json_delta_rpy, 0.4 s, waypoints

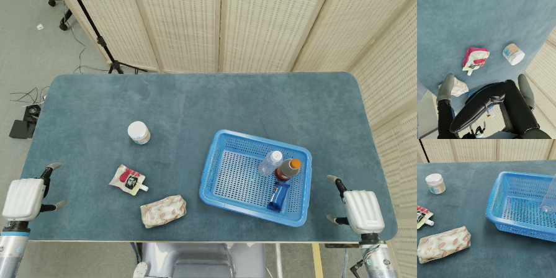R 336 -390 149, 30 58 -76, 92 3 39, 103, tips -41 70 135, -47 164 138, -44 86 82, -52 85 64, -65 83 51. L 345 426 174, 45 -52 -73, 87 7 49, 102, tips 34 65 136, 48 157 141, 48 82 96, 54 78 73, 64 80 57. Camera 238 -27 846, 37 2 -93, 3 -100 0

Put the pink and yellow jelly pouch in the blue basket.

{"left": {"position": {"x": 8.8, "y": -22.4, "z": -9.8}, "rotation": {"roll": 2.6, "pitch": 3.2, "yaw": -2.6}}}
